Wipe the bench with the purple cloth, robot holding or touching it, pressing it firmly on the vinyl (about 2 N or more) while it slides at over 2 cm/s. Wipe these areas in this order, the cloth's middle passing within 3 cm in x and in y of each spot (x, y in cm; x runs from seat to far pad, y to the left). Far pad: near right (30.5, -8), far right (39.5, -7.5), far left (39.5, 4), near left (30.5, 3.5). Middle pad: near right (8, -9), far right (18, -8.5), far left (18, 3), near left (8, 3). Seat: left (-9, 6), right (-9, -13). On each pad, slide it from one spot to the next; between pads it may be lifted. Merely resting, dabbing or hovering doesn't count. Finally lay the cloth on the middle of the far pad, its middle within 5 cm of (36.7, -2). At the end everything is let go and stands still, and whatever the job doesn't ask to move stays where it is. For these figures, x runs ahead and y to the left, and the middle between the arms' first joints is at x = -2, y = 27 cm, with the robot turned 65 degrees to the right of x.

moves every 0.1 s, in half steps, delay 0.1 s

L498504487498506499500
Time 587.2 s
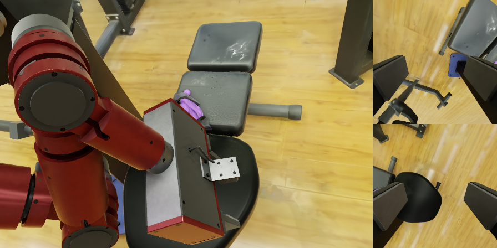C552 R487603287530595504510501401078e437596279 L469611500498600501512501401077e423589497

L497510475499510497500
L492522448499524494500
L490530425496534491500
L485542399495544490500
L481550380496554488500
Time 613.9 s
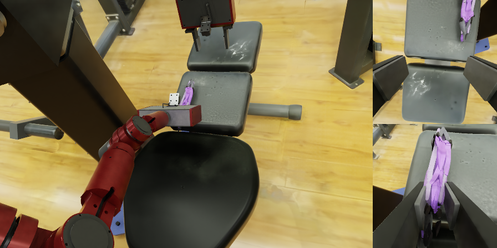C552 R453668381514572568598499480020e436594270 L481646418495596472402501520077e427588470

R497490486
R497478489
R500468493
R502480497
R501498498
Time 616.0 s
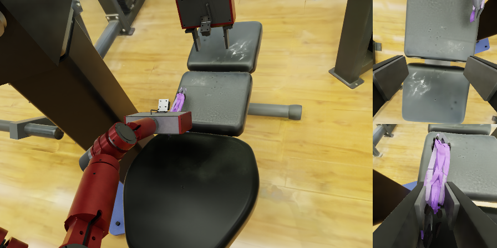C552 R445661366513575565598500481020e432591256 L481646418495596472402501520077e427588470

R429516383488502504490
R444528409490502505490
R464528440
R478530460
R486524477
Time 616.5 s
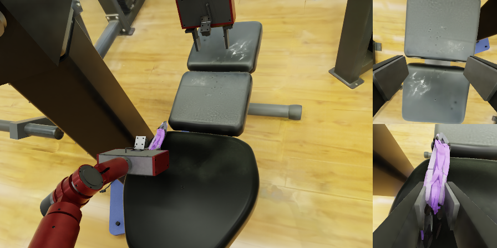C552 R432667345512579560598500481020e420587239 L481646418495596472402501520077e427588470

R492518486
R497508493
hold
hold
hold
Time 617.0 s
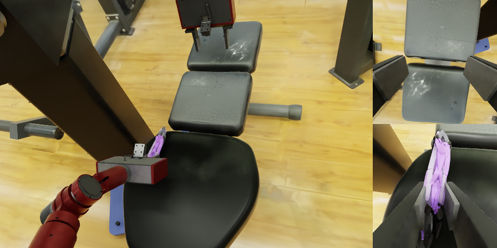C552 R430669343512579560598500480020e418587238 L481646418495596472402501520077e427588470

hold
R501500498
R503502499
R507504500
R509504496
R512502496
R515504495
R516502493
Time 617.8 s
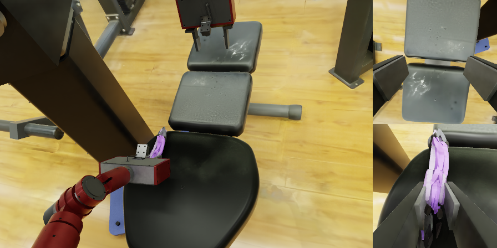C552 R433669343511579560598501480020e419587238 L481646418495596472402501520077e427588470

R517502492
R519502493
R519502493
R525502490
R529502487
